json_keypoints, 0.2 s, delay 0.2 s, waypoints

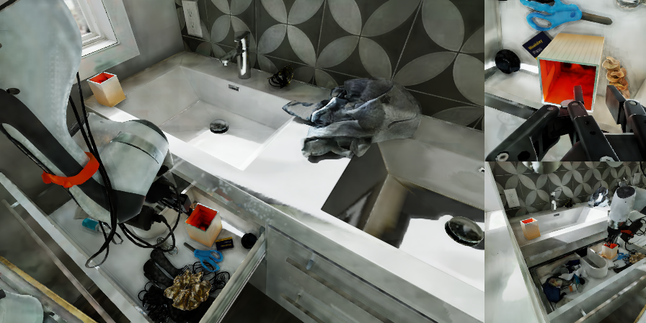R 387 -142 -134, 27 -27 -93, 0 96 -28, 26. Camera 111 -489 444, 62 35 -71, 44 -89 -5
{"arm": {"points": [355.0, -110.2, -22.5, 386.8, -164.2, -127.3, 386.7, -119.8, -140.1]}}

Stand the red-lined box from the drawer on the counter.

{"arm": {"points": [360.7, -112.5, -26.2, 392.3, -167.1, -130.8, 392.5, -122.7, -143.8]}}
